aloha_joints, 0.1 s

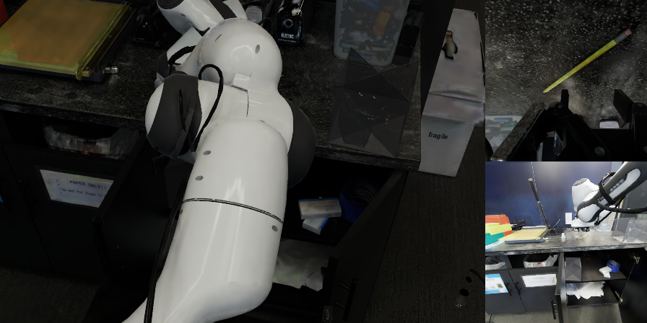R joints 3 63 25 -57 -63 137 62, 870 199 443, 55 -19 -82, 24 97 -6, 60. Camera -192 -103 1228, 68 18 -71, 26 -97 0
[0.046, 1.101, 0.429, -0.994, -1.096, 2.393, 1.085, 0.67]

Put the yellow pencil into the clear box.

[0.060, 1.121, 0.422, -0.972, -1.097, 2.379, 1.092, 0.68]
